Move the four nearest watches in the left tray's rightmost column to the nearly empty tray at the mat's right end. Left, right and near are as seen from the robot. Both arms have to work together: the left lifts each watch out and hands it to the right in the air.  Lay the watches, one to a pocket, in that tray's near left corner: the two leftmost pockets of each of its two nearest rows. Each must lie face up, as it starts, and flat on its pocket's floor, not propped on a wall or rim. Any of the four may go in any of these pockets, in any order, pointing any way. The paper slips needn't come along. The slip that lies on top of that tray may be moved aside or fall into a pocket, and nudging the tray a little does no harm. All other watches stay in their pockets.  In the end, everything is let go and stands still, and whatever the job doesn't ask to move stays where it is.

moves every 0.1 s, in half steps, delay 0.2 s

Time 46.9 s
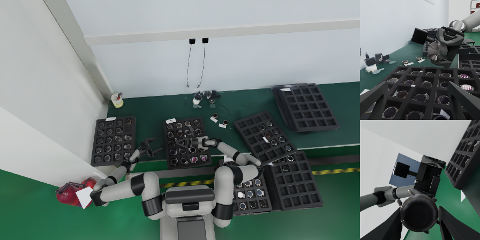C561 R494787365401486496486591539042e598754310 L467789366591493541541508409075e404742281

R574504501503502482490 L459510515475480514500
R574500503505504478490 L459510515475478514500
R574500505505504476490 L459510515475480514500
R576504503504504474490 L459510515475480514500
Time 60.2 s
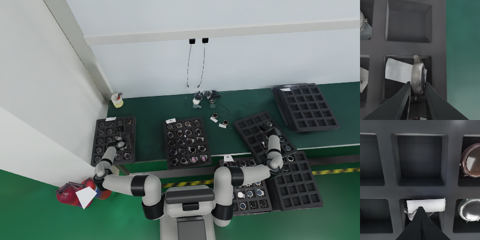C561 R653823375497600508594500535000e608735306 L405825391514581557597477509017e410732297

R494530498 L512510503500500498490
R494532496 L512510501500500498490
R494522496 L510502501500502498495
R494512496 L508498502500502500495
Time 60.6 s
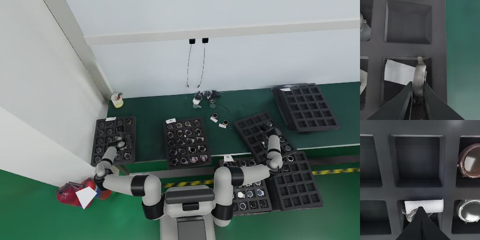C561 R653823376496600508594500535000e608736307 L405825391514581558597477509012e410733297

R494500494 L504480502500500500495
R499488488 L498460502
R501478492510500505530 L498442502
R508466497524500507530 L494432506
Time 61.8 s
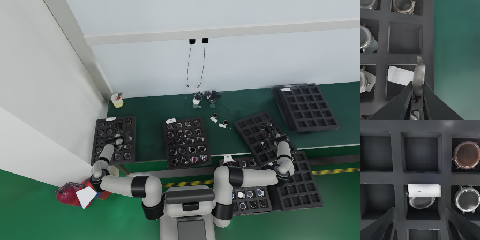C561 R654817372489596525593501536057e613726296 L405814392514580558597477509011e409726295

R498500504
R498502504
R498502504
hold
hold
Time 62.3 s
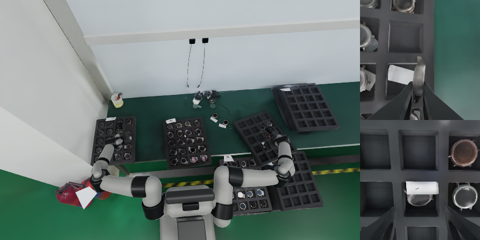C561 R655817372489596526593501536057e614726296 L405815392514580558597477509011e409726295

hold
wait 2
R493502514500500500460
R484502527500500500460
R480506537500500500460
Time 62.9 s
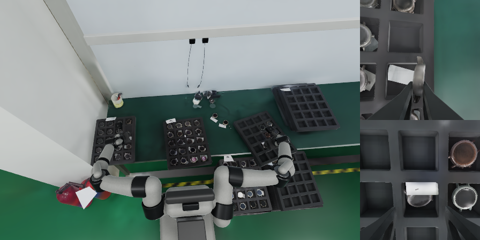C561 R654817372489596526593501536051e613726296 L405815392514580558597477509011e409726295

R483502541502500500477
R490506533
R488516527
R491520515
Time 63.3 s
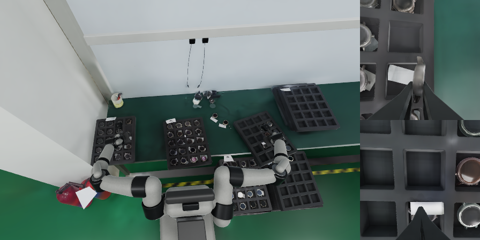C561 R650820378489596526593500537000e612730299 L405815392514580558597477509011e409726295

R493520510
R502512502
R506506496
R507502490
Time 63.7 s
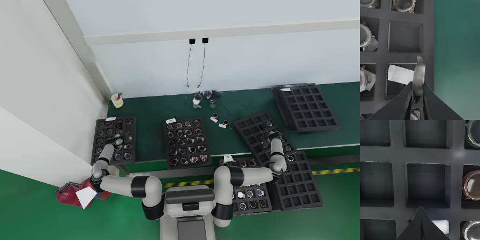C561 R648824381489596526593500537000e611734302 L405815392514580558597477509011e409726295

R511502487
R511504483
R511504481
R509504485
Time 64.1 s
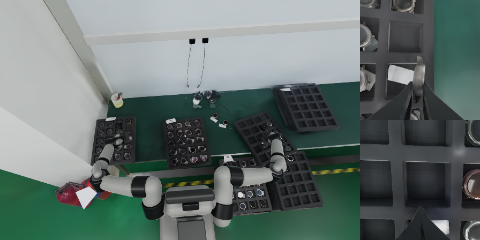C561 R649824380488596527593501537000e611735302 L405815392514580558597477509011e409726295

R509504487
R509506485
R509508481496500498500
R509508481494500498500
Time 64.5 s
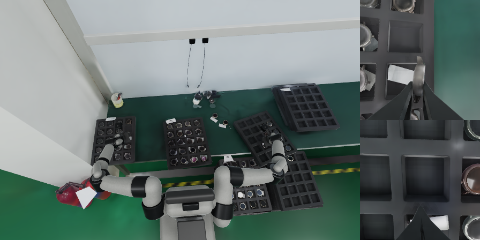C561 R650824379488596527593501537000e611734301 L405815392514580558597477509011e409726295

R507508486488500495500
R505508488482500493500
R498506496486502497500
R494502502
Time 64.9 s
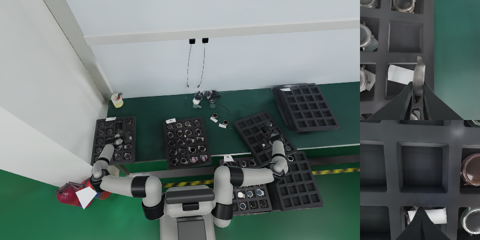C561 R652825376492597522593499537000e611734301 L405815392514580558597477509011e409726295

hold
hold
hold
R500490498502500502500
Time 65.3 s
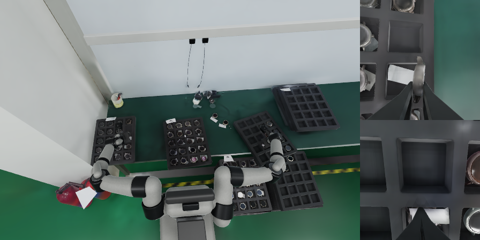C561 R651826376493598519593500537000e611735302 L405815392514580558597477509011e409726295

R500482496
R504474496506500502515
R508472495506500502515
R513474491508500501537
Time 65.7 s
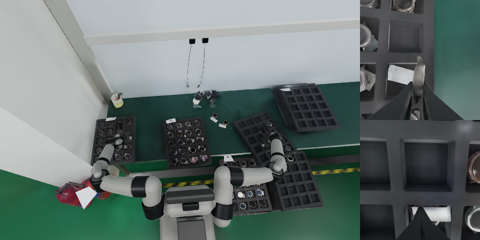C561 R651824376491598519593501537001e611734301 L405815392514580558597477509011e409726295

R515478487506500498527
R515486485504500498533
R513490487504502500521
R511494489504500500511
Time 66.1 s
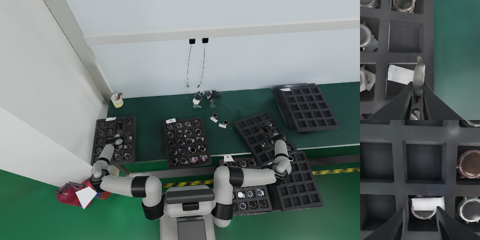C561 R651820375489597524593501537037e613729299 L405815392514580558597477509011e409726295

R511496489
R506496492
R504498498
hold
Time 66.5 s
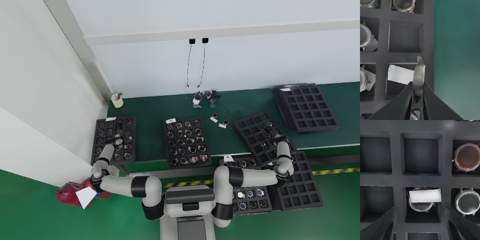C561 R654818373489596526593501537057e613727297 L405815392514580558597477509011e409726295

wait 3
R488488499504496500500 L502492500500502498490
R474478500506492502500 L504482500
R454468499508486502500 L510472499496506496490
R446466499510484503500 L516464501494508494490
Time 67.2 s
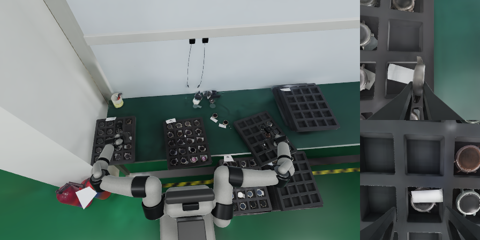C561 R651817372488596527592501539057e614725295 L405815391514581558597476509011e409726294

R438466502512484505500 L522462501496510494490
R440468502512484503500 L524466500496510494490
R436474500510482503500 L528468500496510494490
R434476502510482503500 L530472500496508494490
